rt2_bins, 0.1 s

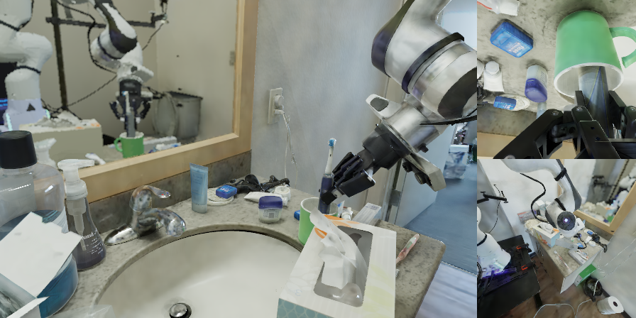R 536 -107 115, 50 42 -76, -63 77 1, 28. Camera 242 426 386, 68 -65 -33, -68 -73 4

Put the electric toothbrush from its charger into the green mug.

0 128 128 128 128 128 128 254
